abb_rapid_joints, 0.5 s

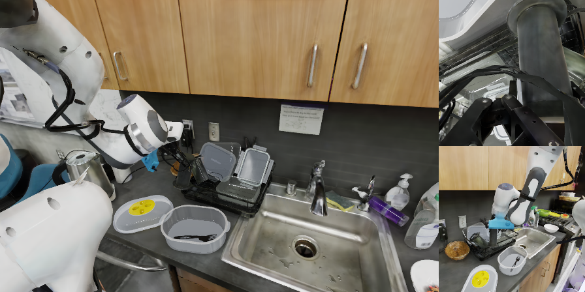R joints 79 18 -68 -146 -24 177 74, 546 87 243, 45 -19 -87, 55 83 10, 57. Camera -57 -327 697, 81 36 -47, 38 -92 -6
MoveAbsJ [79.0,18.2,-67.7,-145.8,-24.5,176.7,74.5], vmax, fine, tool0;
g_MoveTo 57.5;

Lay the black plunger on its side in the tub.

MoveAbsJ [45.3,5.7,-37.9,-147.3,24.2,163.2,33.6], vmax, fine, tool0;
g_MoveTo 16.7;
